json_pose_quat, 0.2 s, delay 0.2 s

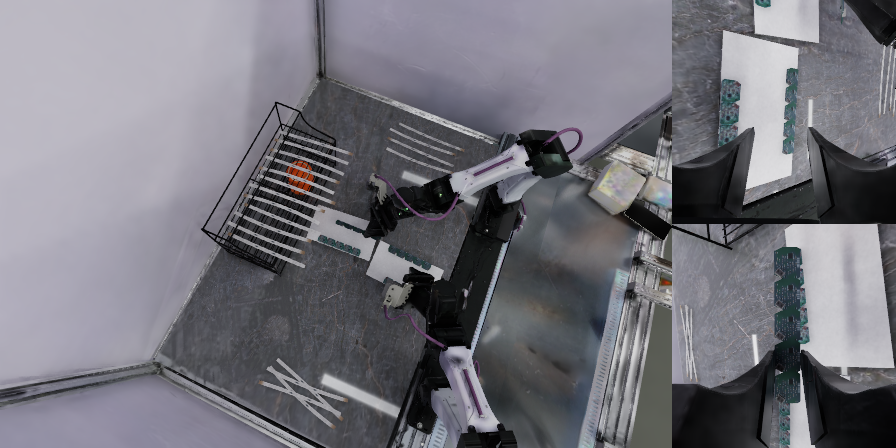R 343 -36 115, 71 39 -58, -5 -79 -61, 23. L 184 47 104, 69 -41 -60, 2 -81 58, 49. Camera 305 291 1142, 12 -28 -95, -91 -42 1
{"right": {"position": [0.343, -0.036, 0.115], "rotation": [0.285, -0.876, 0.147, -0.360], "gripper": 0.023}, "left": {"position": [0.184, 0.047, 0.104], "rotation": [0.279, 0.886, 0.124, 0.350], "gripper": 0.049}}

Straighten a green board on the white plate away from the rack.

{"right": {"position": [0.372, -0.058, 0.073], "rotation": [0.109, -0.910, 0.036, -0.398], "gripper": 0.000}, "left": {"position": [0.156, 0.063, 0.073], "rotation": [0.106, 0.909, 0.028, 0.402], "gripper": 0.048}}
